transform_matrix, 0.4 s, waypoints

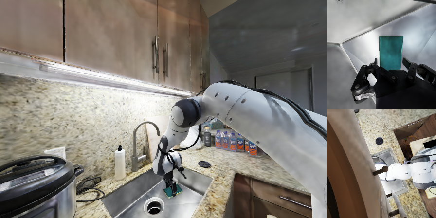R 599 -227 9, -8 -11 -99, -95 31 5, 88. Camera 111 324 587, 70 -71 1, -71 -70 -2
matrix: -0.304 -0.949 -0.085 0.599 -0.943 0.312 -0.112 -0.227 0.133 0.046 -0.990 0.009; gripper: 0.088

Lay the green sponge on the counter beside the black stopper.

matrix: -0.302 -0.949 -0.093 0.599 -0.944 0.312 -0.110 -0.226 0.133 0.055 -0.990 0.008; gripper: 0.034
